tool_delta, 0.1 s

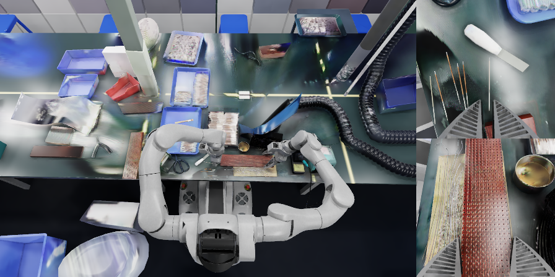R 325 1367 555, -43 90 2, 4 0 100, 76. L 22 1363 537, 0 100 0, 25 0 97, 14. Camera 1393, -2 89 46, 100 2 0

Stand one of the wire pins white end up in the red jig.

R500500500500500500496 L502502504499500500499
